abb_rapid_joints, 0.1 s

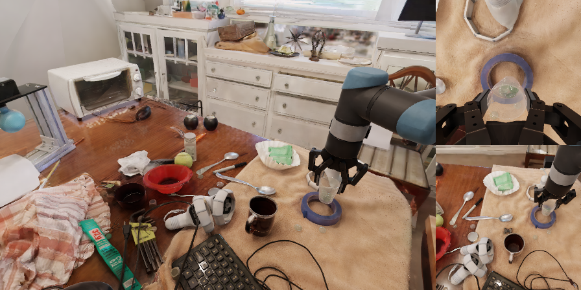R joints -211 -92 134 -132 -90 59, 390 -78 114, -1 0 -100, -100 0 1, 47. Camera 377 503 552, 45 -71 -54, -84 -55 2
MoveAbsJ [-210.8,-91.7,134.0,-132.0,-90.3,59.3], vmax, fine, tool0;
g_MoveTo 47.2;

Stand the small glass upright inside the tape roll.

MoveAbsJ [-210.9,-91.1,134.5,-133.4,-90.3,59.2], vmax, fine, tool0;
g_MoveTo 7.2;
